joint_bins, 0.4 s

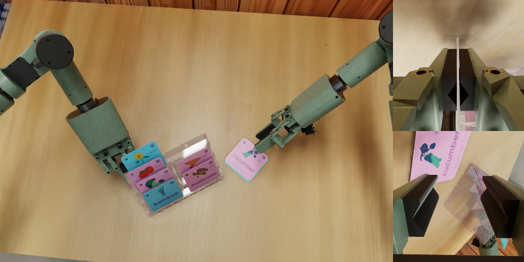R joints -52 93 99 -70 -122 -119 -31, 433 -75 72, -44 66 -61, -70 18 69, 37. L joints 38 72 -45 -66 -95 102 -78, 352 234 34, -61 -34 -72, 49 -87 0, 2. Camera 247 49 781, 28 4 -96, 3 -100 -3

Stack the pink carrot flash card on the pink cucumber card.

144 130 102 120 123 122 102 129 128 128 128 128 128 128 128 0
